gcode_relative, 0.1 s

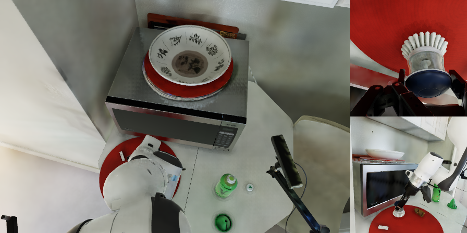R 621 80 73, 48 4 -88, -16 99 -5, 59. Camera 226 -11 1039, 50 -6 -86, -13 -99 0

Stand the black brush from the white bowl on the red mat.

G91 G1 X-0.3 Y-0.2 Z-3.7 A-0.1 B0.0 C-0.2 S18.4
